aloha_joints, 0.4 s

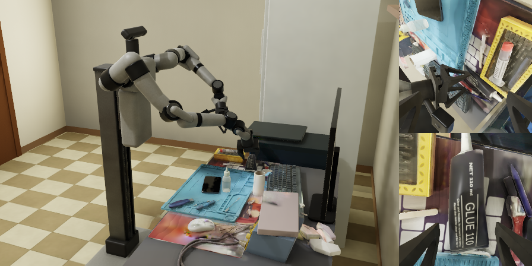R joints -32 -9 -45 -59 -40 27 -62, 528 126 55, 9 34 -94, 98 15 15, 58. L joints -14 92 -33 -124 -54 -33 -1, 370 207 165, 34 -63 -70, -16 69 -71, 89. Camera 900 -1663 843, -31 89 -34, 94 33 0
[-0.241, 1.598, -0.575, -2.159, -0.951, -0.570, -0.011, 0.99, -0.557, -0.157, -0.778, -1.036, -0.705, 0.465, -1.082, 0.65]

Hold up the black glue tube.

[-0.241, 1.598, -0.575, -2.159, -0.951, -0.570, -0.011, 1.00, -0.556, -0.181, -0.755, -0.981, -0.726, 0.425, -1.072, 0.66]
